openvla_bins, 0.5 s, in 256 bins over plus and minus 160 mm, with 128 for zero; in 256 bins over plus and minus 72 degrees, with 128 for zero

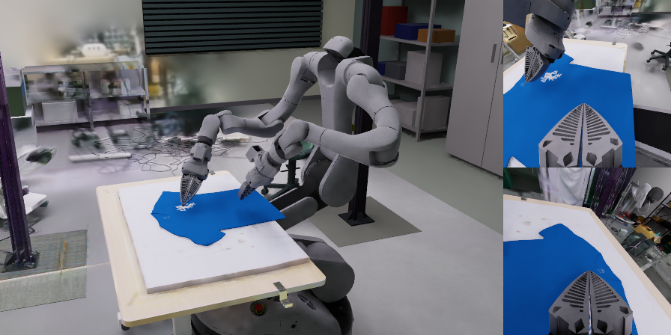R -249 128 1863, -27 87 -41, -95 -31 -4, 0. L -39 108 1897, -48 57 67, 75 -14 65, 0. Camera 828, 0 -94 -34

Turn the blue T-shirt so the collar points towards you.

130 145 110 128 127 123 0 139 134 153 130 136 128 0
